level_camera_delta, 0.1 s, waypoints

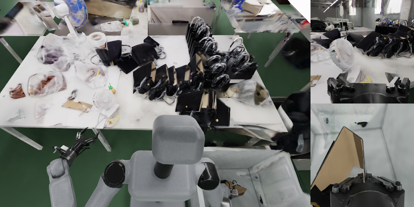R 688 1656 148, 54 84 -1, -6 2 -100, 4. L -402 1014 469, 37 27 89, 92 -1 -39, 88. Camera 1199, 1 83 56, 100 -1 0

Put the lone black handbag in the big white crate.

R485516505497490499496
